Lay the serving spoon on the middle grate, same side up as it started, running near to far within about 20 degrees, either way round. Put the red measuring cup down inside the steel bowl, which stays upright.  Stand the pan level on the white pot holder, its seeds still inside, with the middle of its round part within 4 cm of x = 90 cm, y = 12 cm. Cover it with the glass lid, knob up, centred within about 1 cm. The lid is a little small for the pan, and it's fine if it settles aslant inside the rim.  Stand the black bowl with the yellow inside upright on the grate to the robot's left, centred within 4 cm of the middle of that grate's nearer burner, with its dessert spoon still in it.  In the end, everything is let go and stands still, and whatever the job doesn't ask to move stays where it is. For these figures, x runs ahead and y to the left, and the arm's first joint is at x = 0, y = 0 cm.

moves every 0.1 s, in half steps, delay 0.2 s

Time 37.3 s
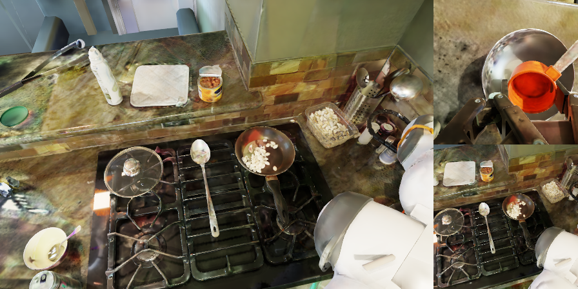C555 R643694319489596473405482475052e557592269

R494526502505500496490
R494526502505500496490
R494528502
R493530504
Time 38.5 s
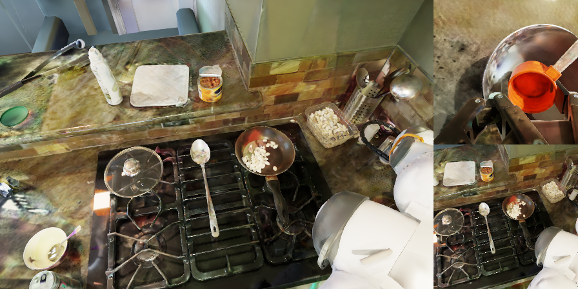C555 R643702319490596473405483475052e557594271

R493494498
R495492497
R497494497
R499496498
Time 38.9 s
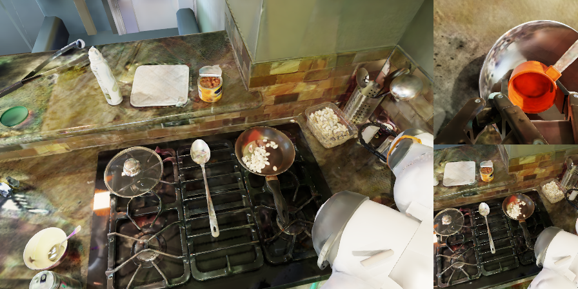C555 R642702319490596475405484474052e557593270

hold
hold
R504502499
R504502499
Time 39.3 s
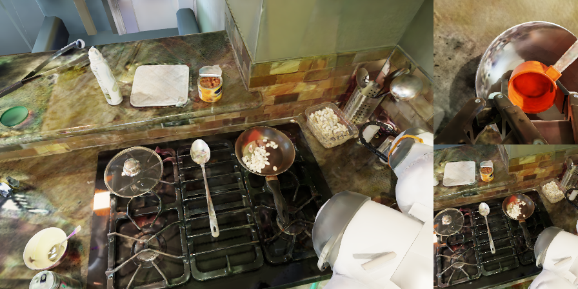C555 R641702319490596475405484475052e557592270

R504502499
R504502499
R504502499
R504502499
R504502499
R504502499
R503502500
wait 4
R503502500500500500514
R504500502500500500513
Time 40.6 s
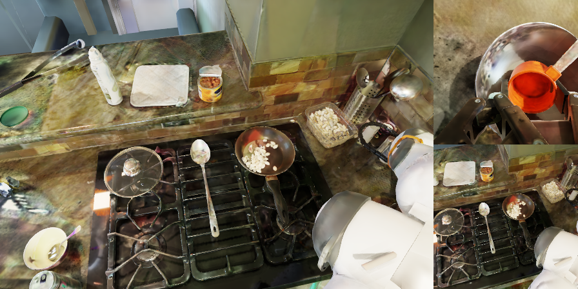C555 R641702318490596475405484475052e557592270

R504500502500500500513
R503500503500500500508
hold
hold
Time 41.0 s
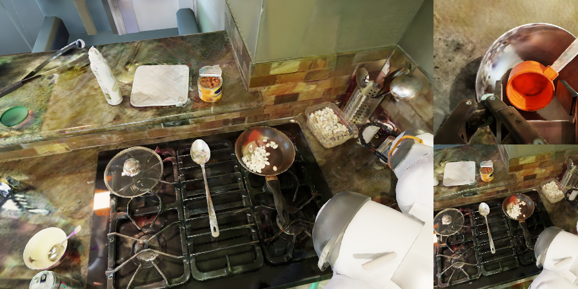C555 R642702318490596475405484475065e557592270

hold
hold
hold
hold
hold
